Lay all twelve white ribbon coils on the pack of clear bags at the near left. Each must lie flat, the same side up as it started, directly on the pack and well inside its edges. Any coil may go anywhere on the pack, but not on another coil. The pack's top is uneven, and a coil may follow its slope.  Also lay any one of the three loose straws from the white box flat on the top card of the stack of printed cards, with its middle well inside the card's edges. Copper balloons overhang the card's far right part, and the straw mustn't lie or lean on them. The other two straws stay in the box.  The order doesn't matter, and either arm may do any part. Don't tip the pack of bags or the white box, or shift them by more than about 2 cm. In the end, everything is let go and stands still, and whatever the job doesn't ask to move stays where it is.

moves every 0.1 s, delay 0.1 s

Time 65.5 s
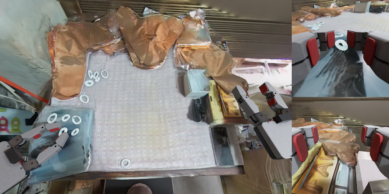C569 R609616310485519597599502515106e654576162 L421639268569530566567509426037e348576150

L500496500500500500505
L500492500
L502488503499500499500
L505485506
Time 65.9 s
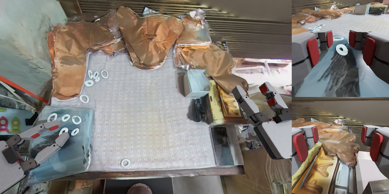C569 R609616310485519597599502515106e654576162 L421636269570529566567508426042e347575151

L514492517497498500540
L521501527494497500540
L531501537492497499539
L536502544491497499526
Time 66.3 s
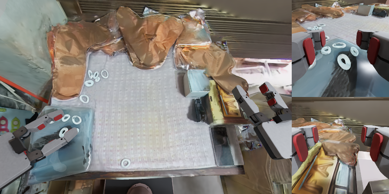C569 R609616310485519597599502515106e654576162 L428636280567535566570500429095e346575159

L534500540492498498510
L529499535494498499500
L520500524496499500500
L513498514498500499500
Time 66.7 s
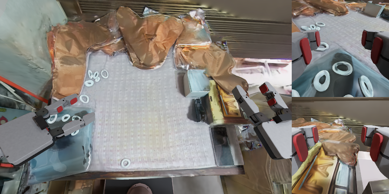C569 R609616310485519597599502515106e654576162 L440636295565540564572492431106e346576175

L506499506
L502499502
hold
hold
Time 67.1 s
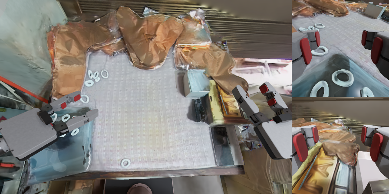C569 R609616310485519597599502515106e654576162 L441637296566541563572491431106e347577179

L500504500
L500509500
L501514501499499501500
L501516501
L501511500
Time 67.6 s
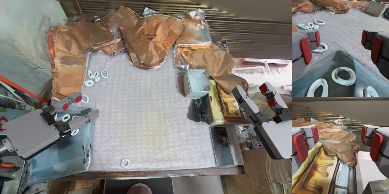C569 R609616310485519597599502515106e654576162 L440642296564542564573491432106e348579179

L500508500
L500506500
L500506500
L505503500
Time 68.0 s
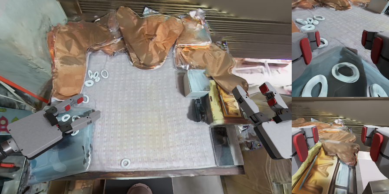C569 R609616310485519597599502515106e654576162 L441645296565542564573491432106e350581179

L510501501
L514500501
L517500500
L517499500
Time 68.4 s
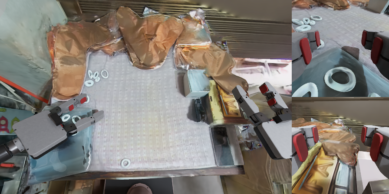C569 R609616310485519597599502515106e654576162 L446646297564542564573491432106e352583180

L517499500
L517499500
L517500500
L517500500
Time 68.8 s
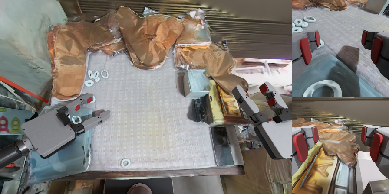C569 R609616310485519597599502515106e654576162 L453646297564542564573491432106e356586181

L517499500
L515499500
L513500500
L507493500
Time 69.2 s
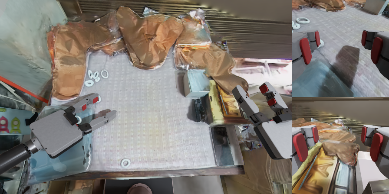C569 R609616310485519597599502515106e654576162 L459646297565542564573491432106e358588183

L502486500
L494485506503500500500
L488487512505500500500
L477492521508499501500
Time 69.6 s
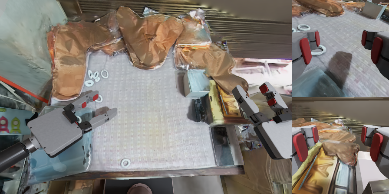C569 R609616310485519597599502515106e654576162 L457639300565539565573493432106e358588183

L471496527511499501500
L477499521508499501500
L485499514505499500500
L493498507
